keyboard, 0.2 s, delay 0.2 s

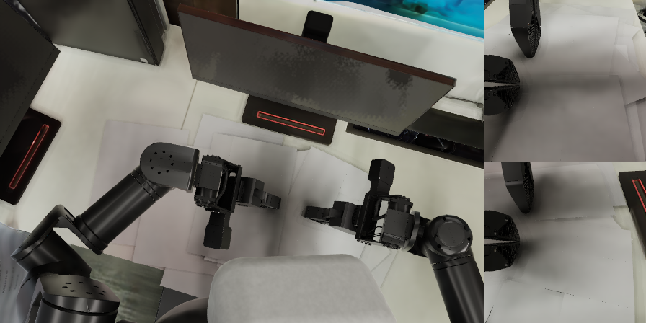R 150 1102 113, -56 81 16, 78 58 -22, 0. L 80 1100 134, 57 82 -11, -80 58 17, 0. Camera 1129, 0 98 21, 100 0 0

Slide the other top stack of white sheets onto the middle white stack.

L> d1 r2 w1
